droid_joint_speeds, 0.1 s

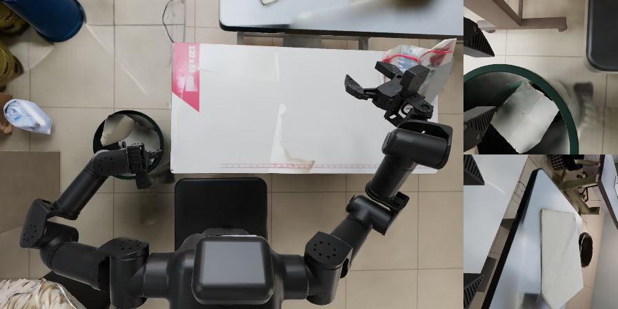R joints -25 -49 -15 -106 -17 72 51, 584 -442 1001, 73 32 -60, 40 -92 0, 108. L joints -8 68 -29 -112 -58 -46 -64, 299 328 675, 16 1 -99, -9 100 0, 67. Camera 296 21 1754, 0 -6 -100, 1 -100 6

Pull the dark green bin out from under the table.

[0.00, 0.00, 0.00, 0.00, 0.00, 0.00, 0.00, 0.00, 0.00, 0.00, -0.10, -0.08, -0.79, -0.38, 0.63, 0.39]
